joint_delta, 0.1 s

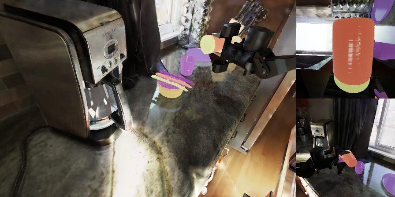R joints -13 84 46 37 13 88, 438 -139 195, 90 -44 0, -1 -3 -100, 68. Camera 189 547 420, 52 -60 -61, -75 -67 2

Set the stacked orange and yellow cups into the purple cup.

R502559543527508744459
